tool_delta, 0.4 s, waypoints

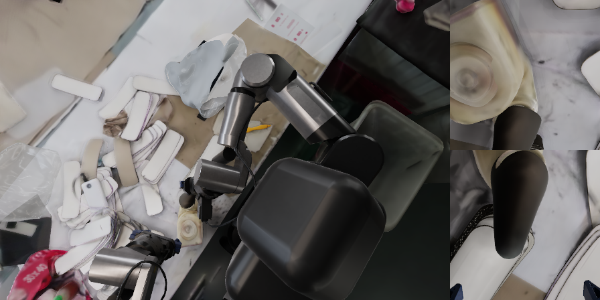R -106 817 4, -34 94 -9, -94 -35 -6, 70. L -204 777 -158, -1 100 0, -96 -1 27, 89. Camera 1037, 0 99 16, 100 0 0

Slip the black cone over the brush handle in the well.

R488508460498498500502 L500500500500499501501
